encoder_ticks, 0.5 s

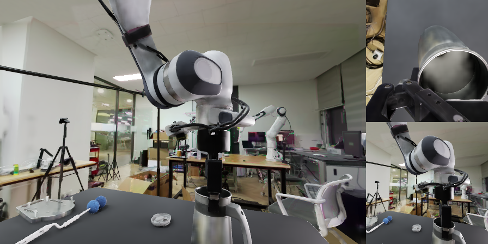R joints -25 9 -3 -136 1 142 45, 434 -236 234, -5 2 -100, 96 26 -4, 81. Camera 83 -318 386, 91 41 9, 41 -91 1
1758,2146,2015,496,2058,3663,2561,81

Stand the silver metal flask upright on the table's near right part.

1716,2144,1999,435,2078,3756,2400,40
